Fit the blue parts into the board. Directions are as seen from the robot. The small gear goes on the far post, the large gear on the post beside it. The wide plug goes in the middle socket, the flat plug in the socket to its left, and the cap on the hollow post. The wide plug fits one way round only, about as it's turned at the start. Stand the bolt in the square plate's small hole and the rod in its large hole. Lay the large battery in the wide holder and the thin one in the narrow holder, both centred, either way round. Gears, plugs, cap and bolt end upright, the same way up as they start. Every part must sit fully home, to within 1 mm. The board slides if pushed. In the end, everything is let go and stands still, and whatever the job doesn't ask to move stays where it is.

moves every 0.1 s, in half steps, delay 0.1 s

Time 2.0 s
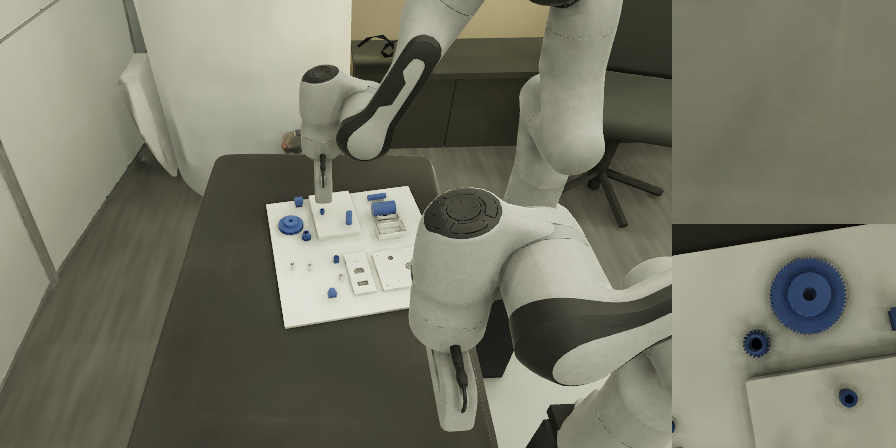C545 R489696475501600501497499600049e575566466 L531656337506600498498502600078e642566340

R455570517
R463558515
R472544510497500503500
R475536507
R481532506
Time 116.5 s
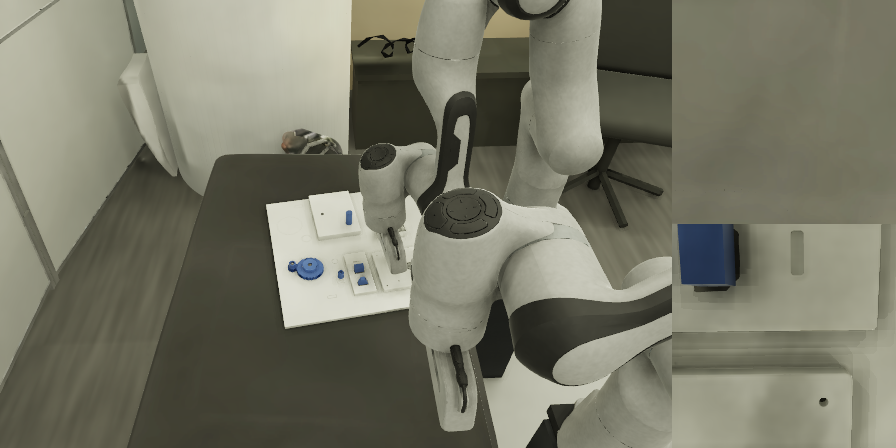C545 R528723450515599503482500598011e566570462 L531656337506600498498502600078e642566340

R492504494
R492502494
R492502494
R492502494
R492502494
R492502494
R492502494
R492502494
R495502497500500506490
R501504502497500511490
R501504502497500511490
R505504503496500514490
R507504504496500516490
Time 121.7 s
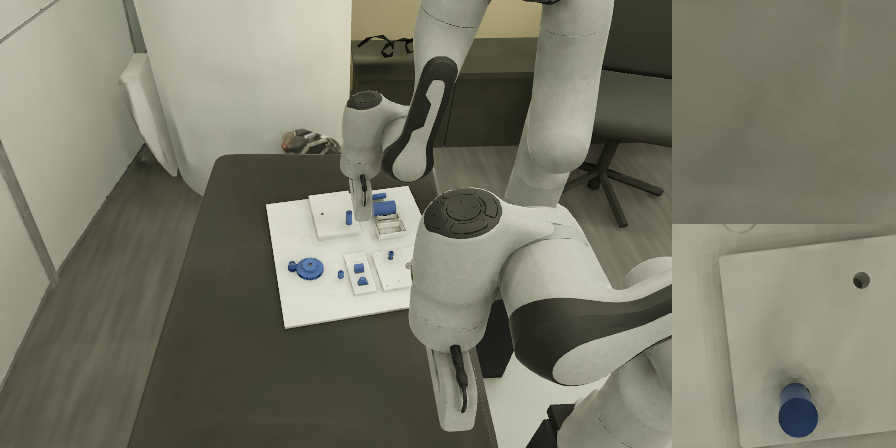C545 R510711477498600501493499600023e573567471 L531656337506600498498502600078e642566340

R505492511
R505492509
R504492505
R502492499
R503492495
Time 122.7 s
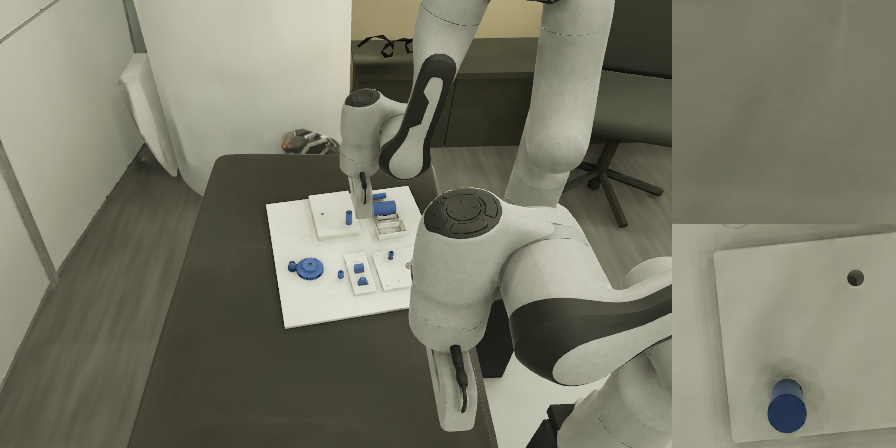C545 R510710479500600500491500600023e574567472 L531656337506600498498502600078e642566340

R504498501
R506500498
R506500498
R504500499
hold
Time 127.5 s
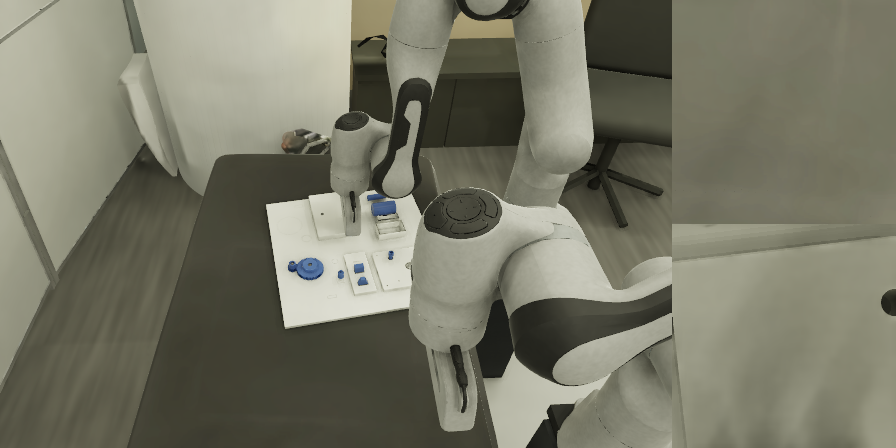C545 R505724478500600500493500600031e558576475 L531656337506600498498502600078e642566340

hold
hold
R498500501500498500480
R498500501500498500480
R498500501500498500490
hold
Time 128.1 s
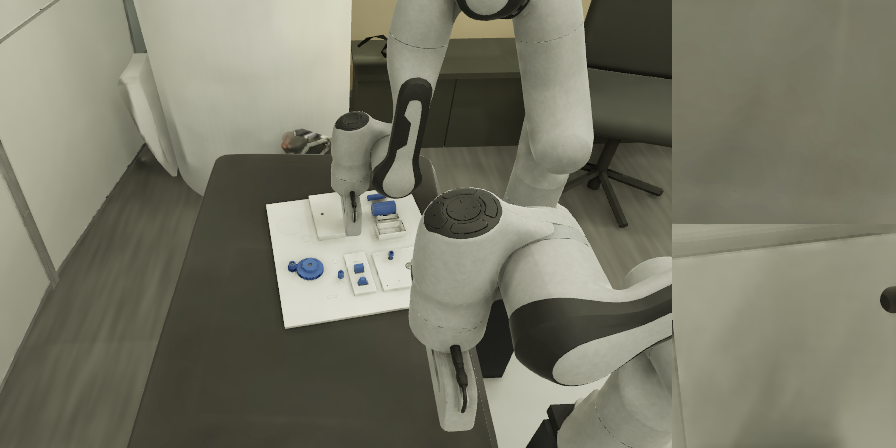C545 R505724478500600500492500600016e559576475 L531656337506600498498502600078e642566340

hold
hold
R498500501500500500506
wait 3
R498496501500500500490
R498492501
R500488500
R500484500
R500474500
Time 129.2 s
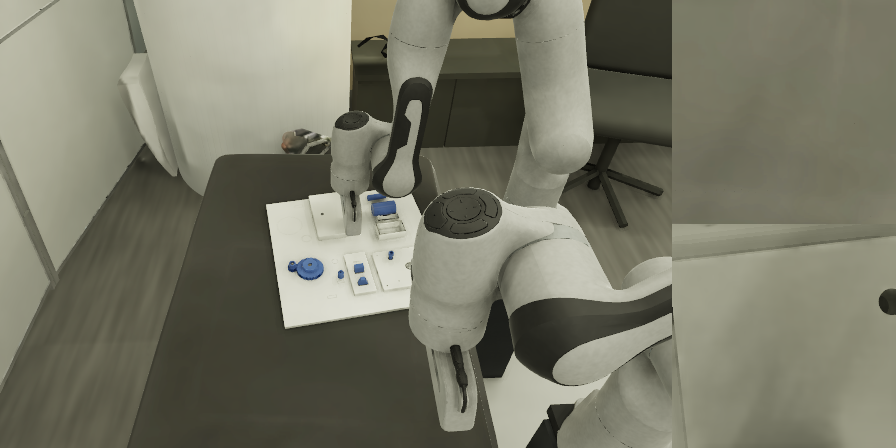C545 R505723478500600501492499600015e559575474 L531656337506600498498502600078e642566340

R500464500
R511452488499498498490
R525442478499496496490
R546446459499492496490
R569456444500492494490
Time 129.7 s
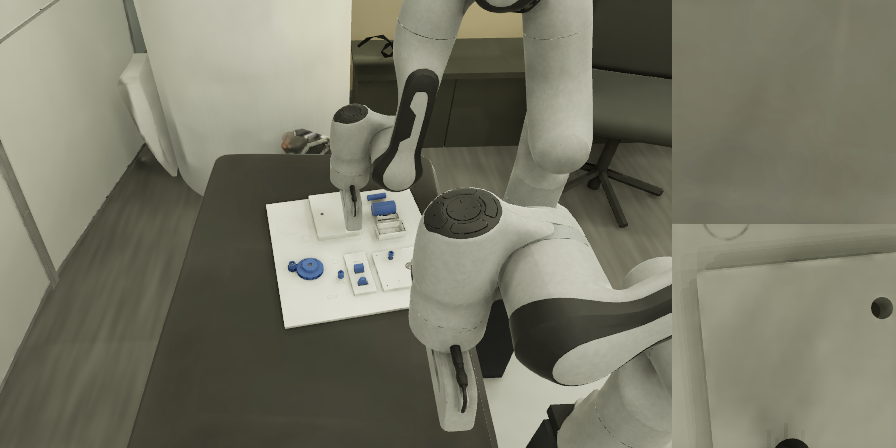C545 R506718477501600501490499599015e564572473 L531656337506600498498502600078e642566340

R577470442500492494490
R582482438500494492490
R583488434500494492490
R581490428500496492490
R582492426500496492490
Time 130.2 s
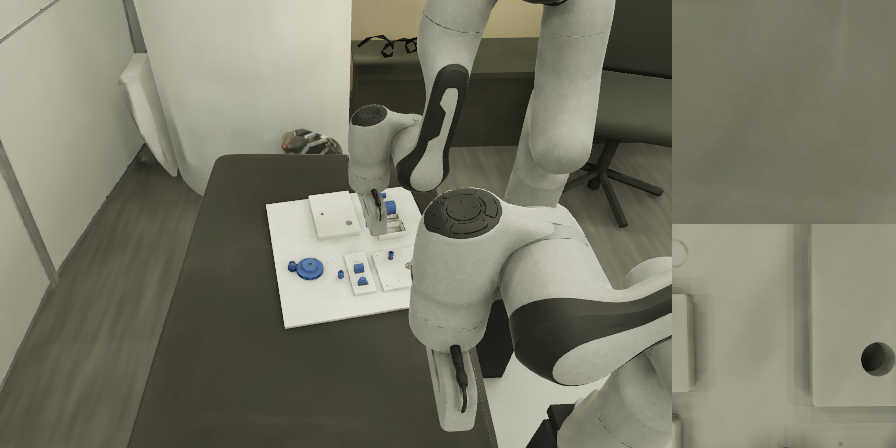C545 R518713468505600502481499598015e574566468 L531656337506600498498502600078e642566340

R582492424502496491490
R582494426502498491490
R559494447
R553496453501502496490
R546496459501502496490
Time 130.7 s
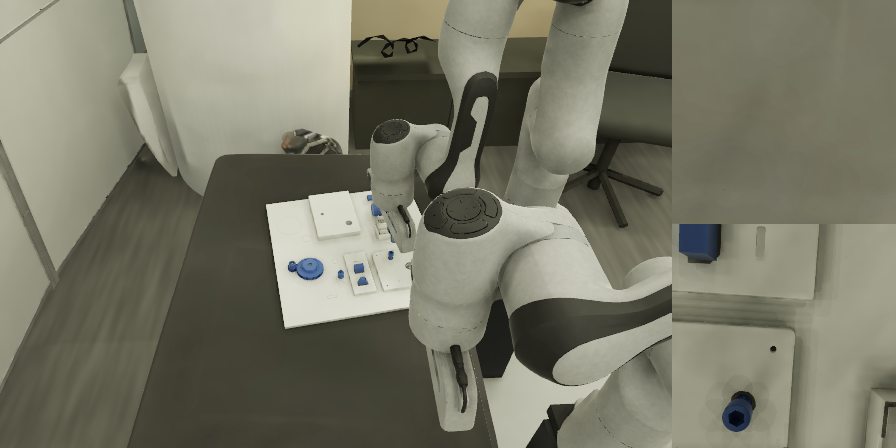C545 R531713456510599503474500597015e580564463 L531656337506600498498502600078e642566340

R546498457501502496490
R544498458501502496490
R534498467
R529498473501504498490
R524498476501504498490
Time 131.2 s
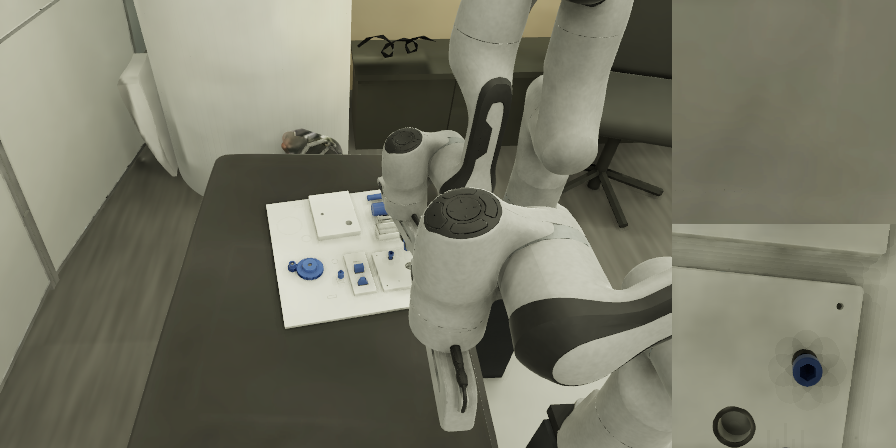C545 R538714450513599504471500596016e582563461 L531656337506600498498502600078e642566340

R522498477
R522498477501504498490
R522498477
R522498477501504498490
R521498479
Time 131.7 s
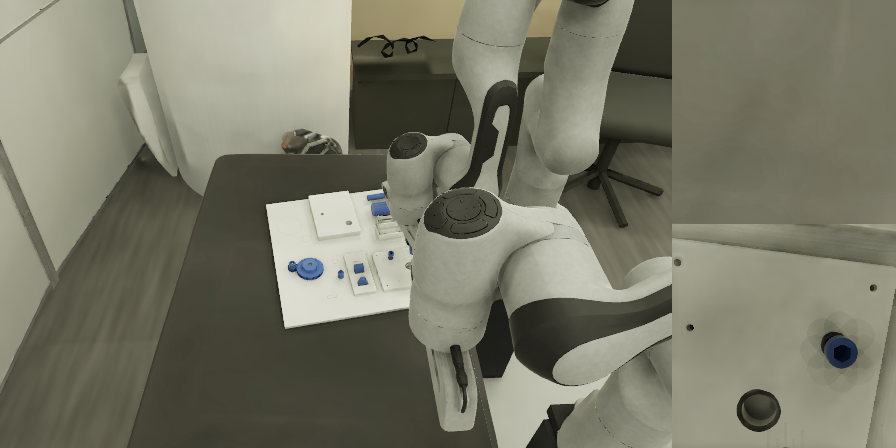C545 R541715448514599504469500595016e583563460 L531656337506600498498502600078e642566340

R516496483502506499490
R513496486502506499490
R509496489502508501490
R507496490502508501490
R507494490502506501490
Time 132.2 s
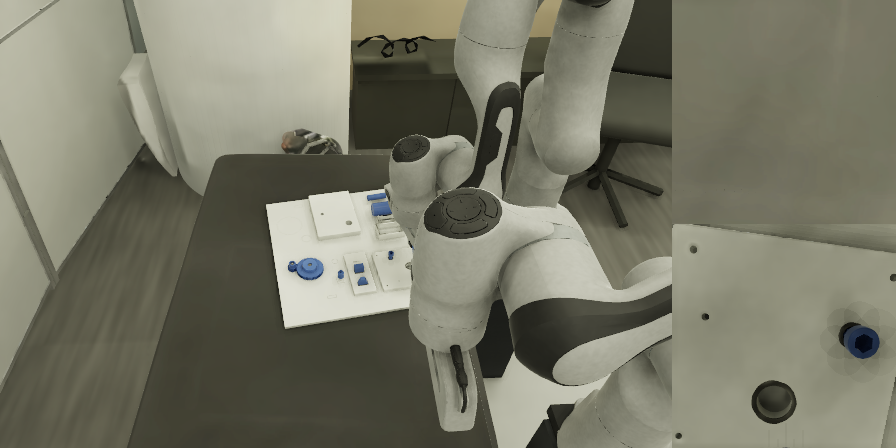C545 R542715447515599504468500595016e583563459 L531656337506600498498502600078e642566340

R507494490
R506496492
R505496494
hold
hold
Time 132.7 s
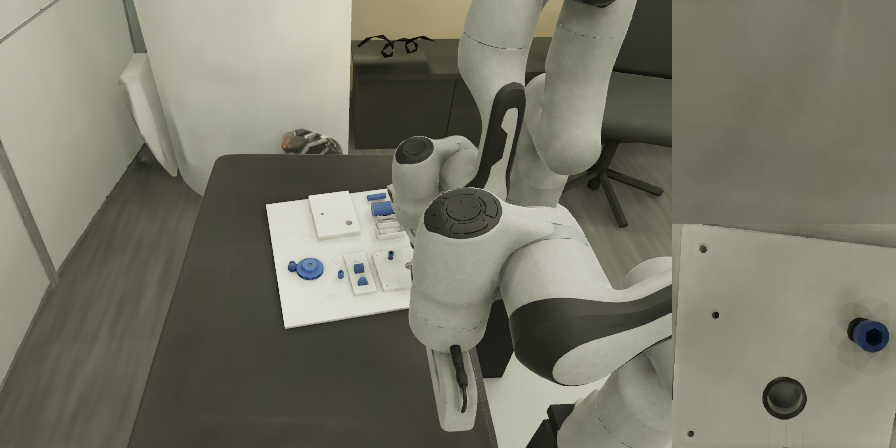C545 R543714445514599505470499595016e584563459 L531656337506600498498502600078e642566340

hold
hold
hold
R493512498
R486522496
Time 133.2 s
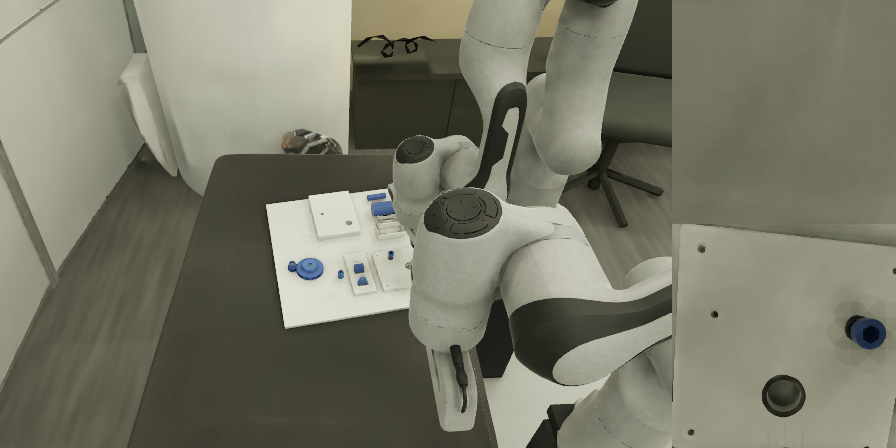C545 R543714446514599505471499596016e585563459 L531656337506600498498502600078e642566340

R486524496
R482532495
R479538492
R478542490
R480544489495500497490
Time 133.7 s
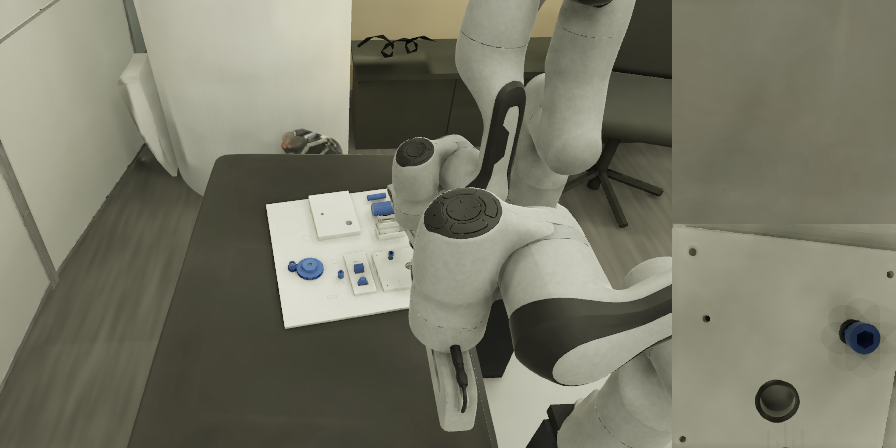C545 R542715446513599507471497596015e583563459 L531656337506600498498502600078e642566340

R482544489495500497490
R483542491495500497490
R485538492
R486536494
R488532495
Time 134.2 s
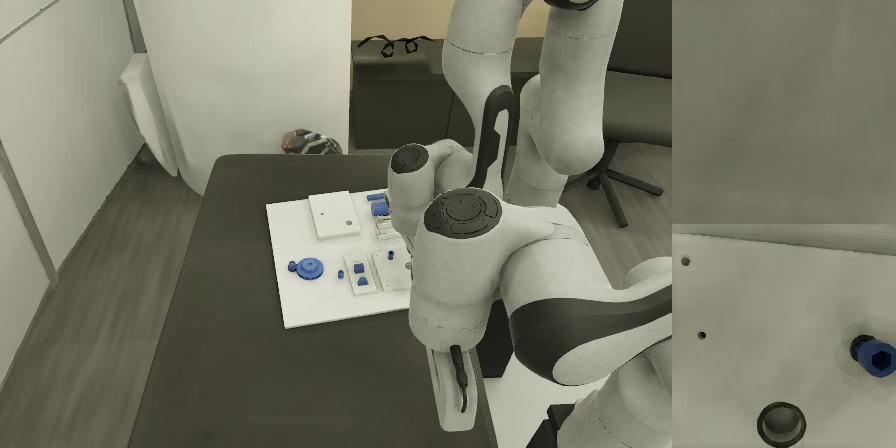C545 R541718445514599507472498596016e577565460 L531656337506600498498502600078e642566340

R488530495
R488530495
R488528495
R488526495
R488526495
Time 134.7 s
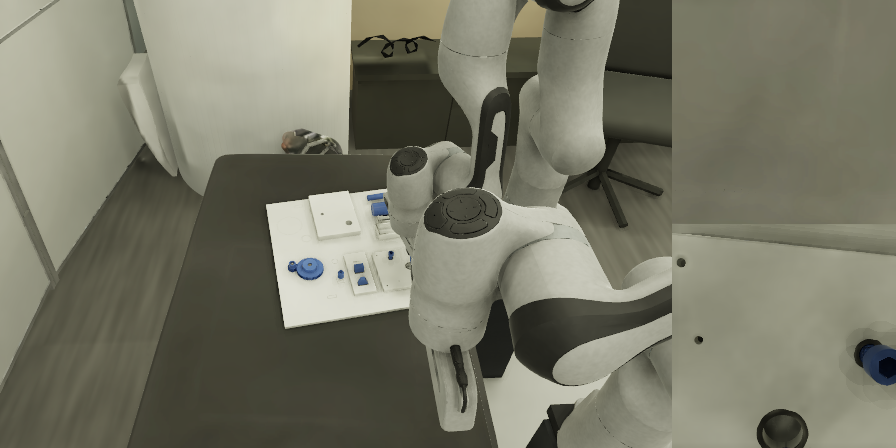C545 R541719445515599507472498596016e575566460 L531656337506600498498502600078e642566340

R488524495
R493524498
R499522498
R504516499
R506510498
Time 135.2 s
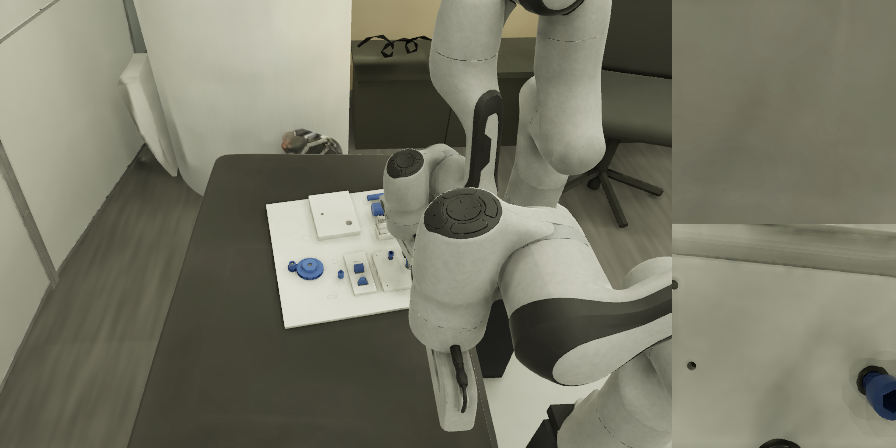C545 R539721445514599505471499596016e571568460 L531656337506600498498502600078e642566340

R500500500500500500490
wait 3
R503504495
R504508493499500498490
R503508491
R503508489
R500510487
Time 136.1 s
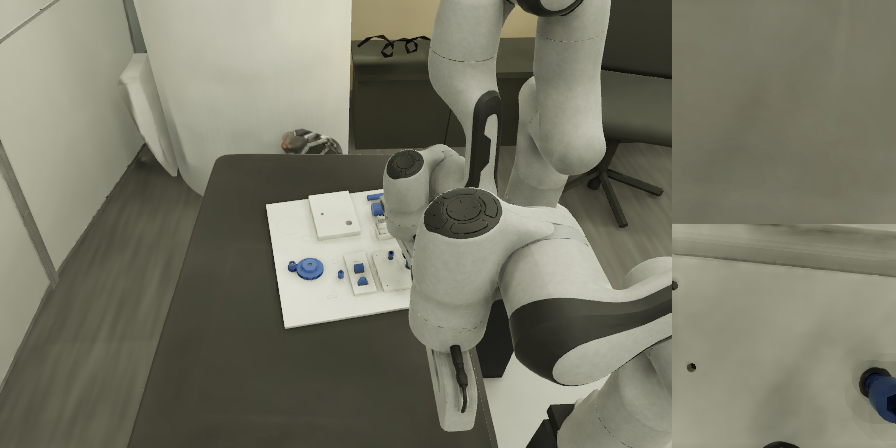C545 R539722444514599505471499596015e570568460 L531656337506600498498502600078e642566340

R498510486
R496510487
R495506489
R495502489
R495500489
R495498489
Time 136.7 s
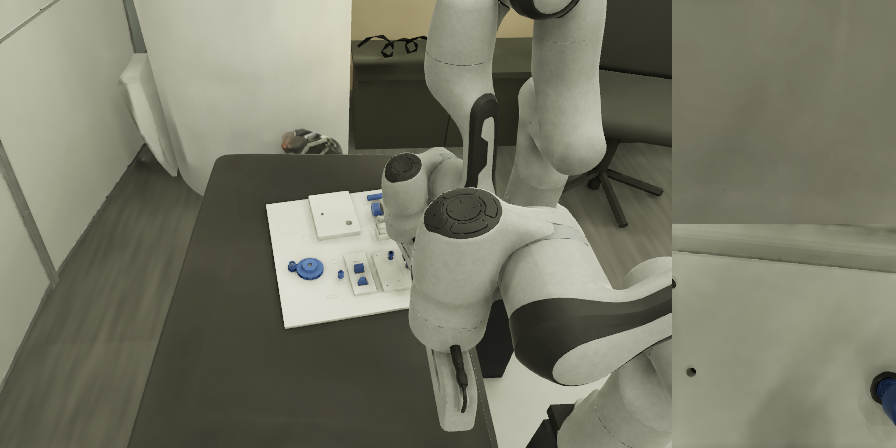C545 R539723444515599505472499596015e568569460 L531656337506600498498502600078e642566340

R495498489
R495498489
R495498489
R495498489
R498500494497498505490
R502500499495498510490
R502500501495498510490
R507500502494500514490
R509500503494500516490
R511502503495500518490
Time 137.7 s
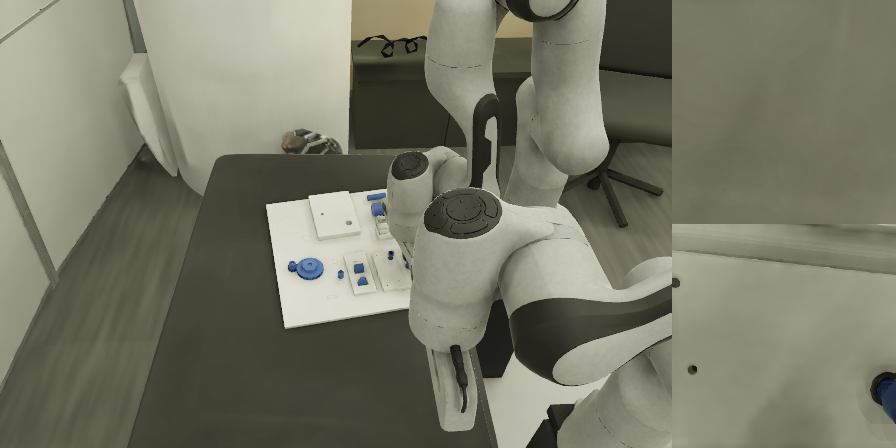C545 R539723444509600503471500596015e567570458 L531656337506600498498502600078e642566340

R514502504495500518490
R514504504498500513490
R514508504498500507490
R513506502
R513506502
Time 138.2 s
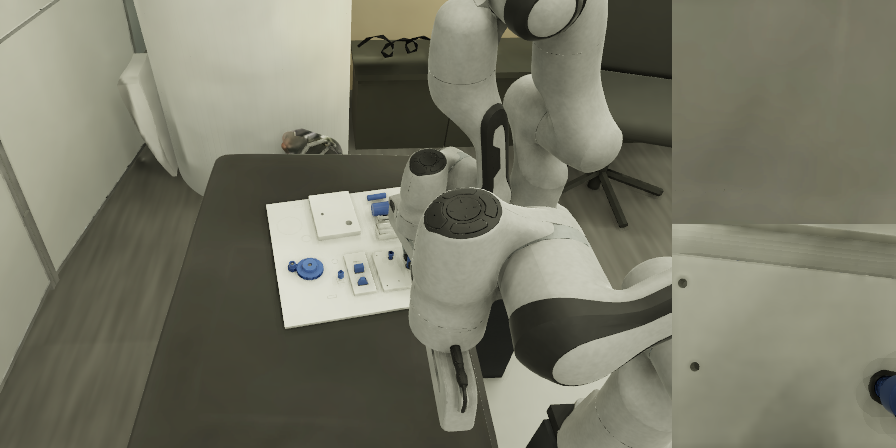C545 R539724444499600500470500595015e566571451 L531656337506600498498502600078e642566340

R511506503
R511506503
R511506503
R511506503
R511506503
R511506503
R509504502501502498514
R504500501501502498512
R504486501501502498512
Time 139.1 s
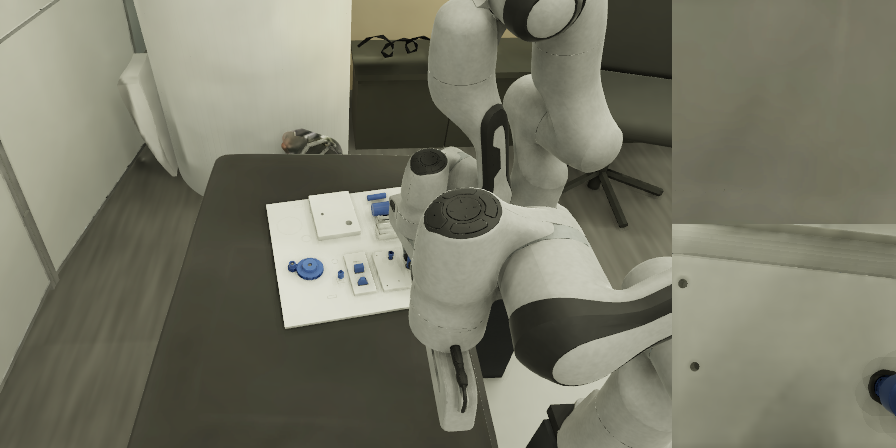C545 R540724444499600500470500595022e566571451 L531656337506600498498502600078e642566340

R502472499
R502442499
R501424498
R501416502
R493420525504490507500
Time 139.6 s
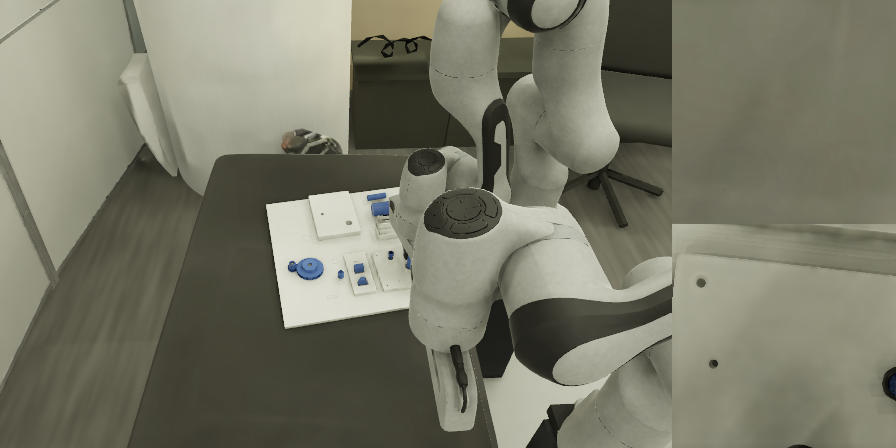C545 R540722442501600499470501595028e568570455 L531656337506600498498502600078e642566340

R499438534506490507500
R510456533507492504500
R517472524507492502500
R518478520506492500500
R517480522506494500500
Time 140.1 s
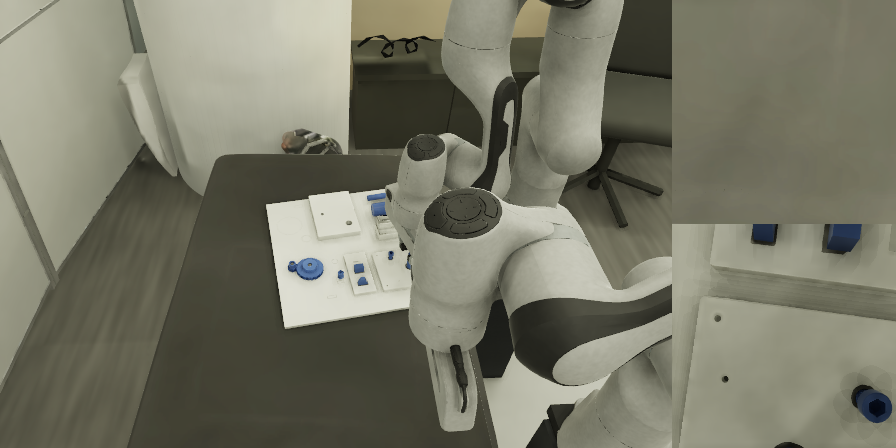C545 R537715443499600498468501595028e577565462 L531656337506600498498502600078e642566340

R516480525508496500500
R509480522507496502500
R501480518506498505500
R496482514504498505500
R500488506
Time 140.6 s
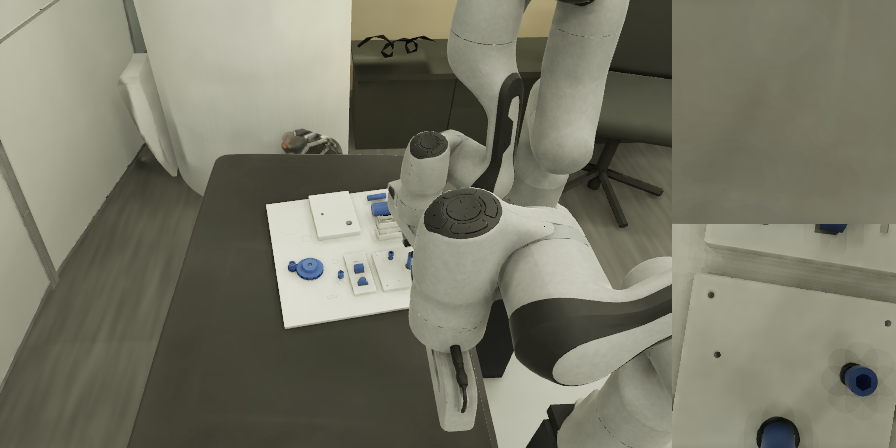C545 R539714445499600501466499594028e581564463 L531656337506600498498502600078e642566340

R507496502
R514504498
R516508497
R516510497
R514510498
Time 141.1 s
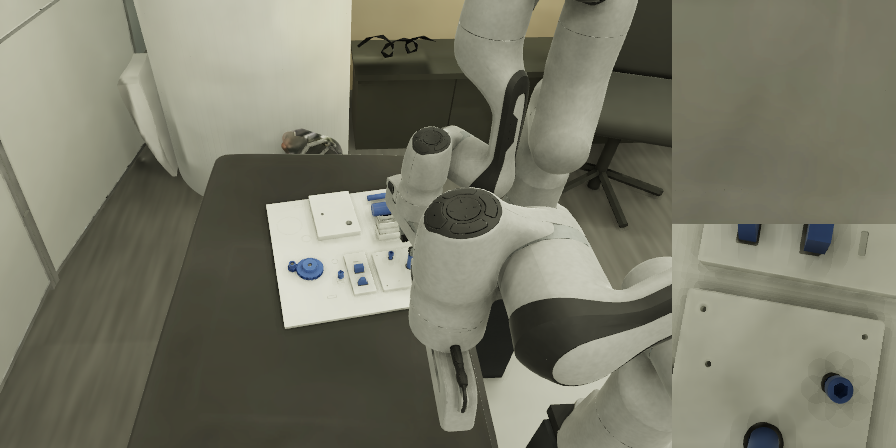C545 R538712446497600502465497594028e584563462 L531656337506600498498502600078e642566340

R510508497
R508508498
R505506496
R503506497
R499504496
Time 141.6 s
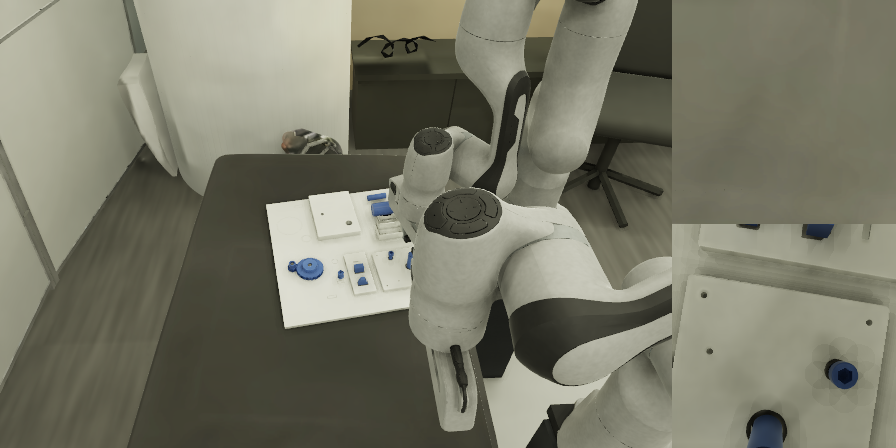C545 R539712446498600502466497594028e584563462 L531656337506600498498502600078e642566340

R496504495
R494502495
R493500498
R489498499
R487496500
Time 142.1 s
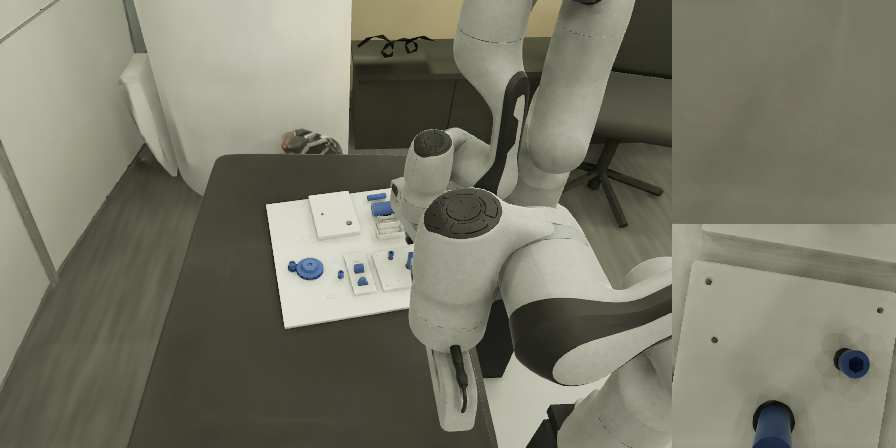C545 R541713446500600502466498594028e583563463 L531656337506600498498502600078e642566340

R487494498
R486492502499490504500
R483490507499480504500
R479490514502470506500
R479490513502476506500
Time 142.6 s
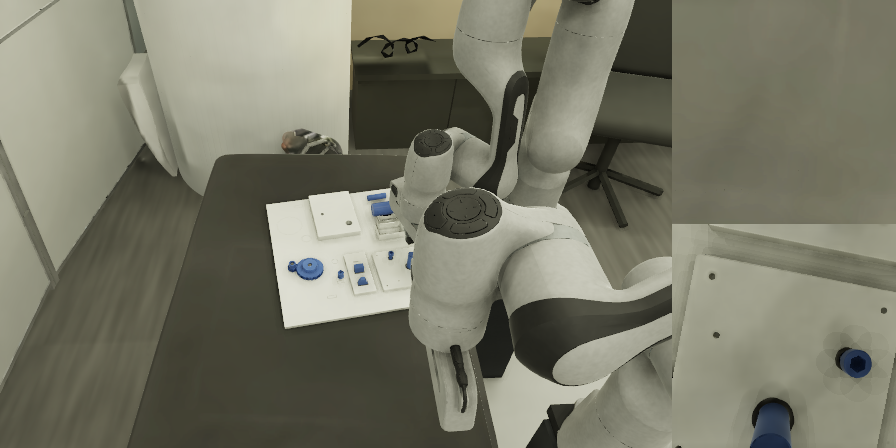C545 R541713447500600502461498592028e583563463 L531656337506600498498502600078e642566340

R479490508502484506500
R480490502502492506500
R481490499502494506500
R481490499502496506500
R481490499502496506500
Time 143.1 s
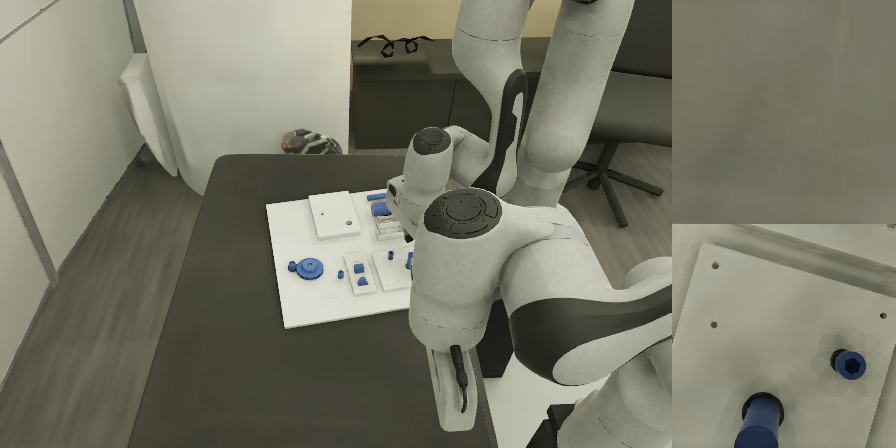C545 R541713448500600502454498589028e583563464 L531656337506600498498502600078e642566340

R482490501
R484490503
R488492503
R495494504
R499496502
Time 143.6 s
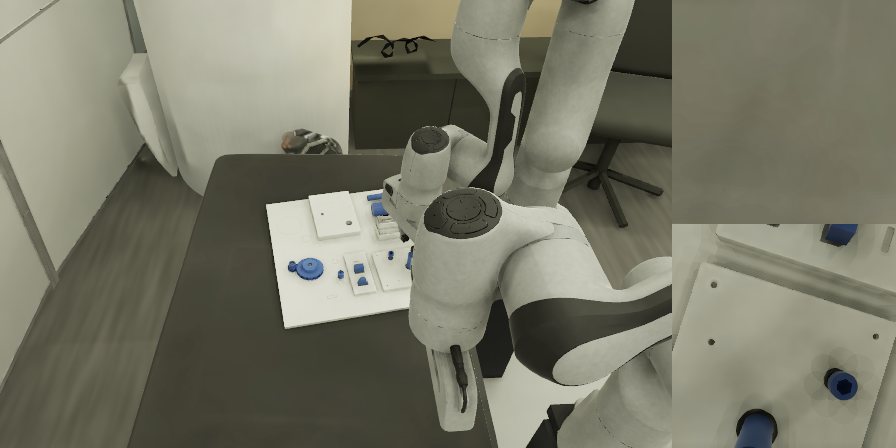C545 R538713447498600502453497588028e583563464 L531656337506600498498502600078e642566340

R501496504
R502498501
R504500501
R506500500
R506502500
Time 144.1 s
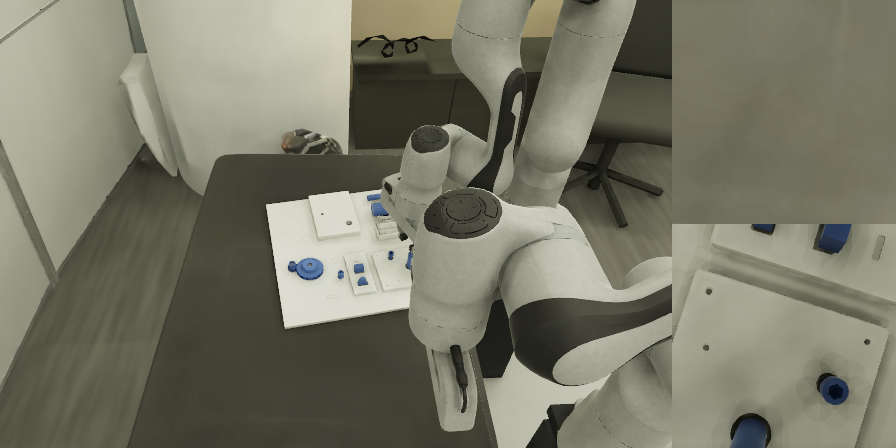C545 R538712448497600502453496588028e584563464 L531656337506600498498502600078e642566340

R506502500
R506502500
R504500501
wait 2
R502500506499492498500
R503500510499482498500
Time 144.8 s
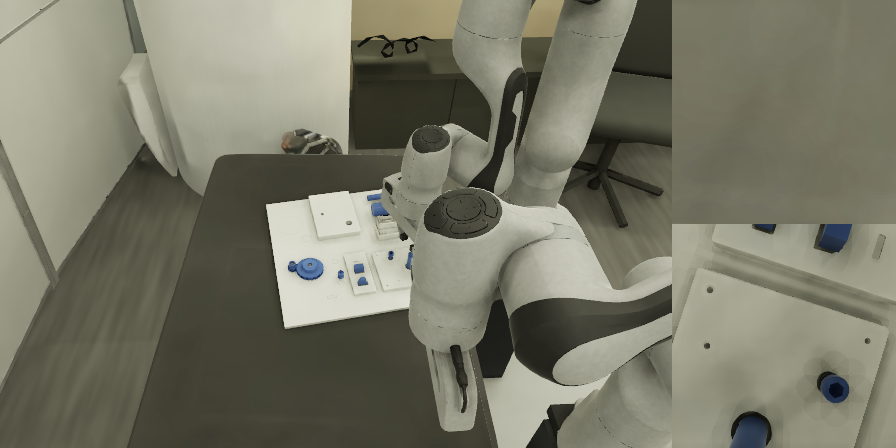C545 R538712448497600503452496588028e584563464 L531656337506600498498502600078e642566340

R502500520499470498500
R500500527499462496500
R497502538499456498500
R498502528499466498500
R501502516498478499500
